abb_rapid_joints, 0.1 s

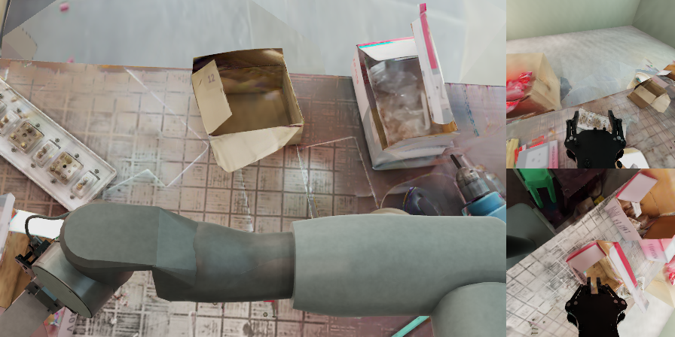R joints 74 -5 -89 -90 -3 36 64, 272 230 82, 3 40 -92, 58 74 34, 13. L joints 12 64 -22 -125 -81 54 13, 471 333 212, 80 -23 -56, -26 -96 2, 70. Camera 149 -22 949, 31 3 -95, 9 -100 0
T_ROB_R: MoveAbsJ [73.9,-5.0,-89.3,-89.7,-2.5,35.6,63.6], vmax, fine, tool0;
T_ROB_R: g_MoveTo 12.9;
T_ROB_L: MoveAbsJ [12.1,64.2,-21.9,-124.5,-80.8,54.4,13.0], vmax, fine, tool0;
T_ROB_L: g_MoveTo 70.2;

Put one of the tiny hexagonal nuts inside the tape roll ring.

T_ROB_R: MoveAbsJ [77.5,-1.1,-90.1,-94.3,-0.2,36.7,64.1], vmax, fine, tool0;
T_ROB_R: g_MoveTo 11.7;
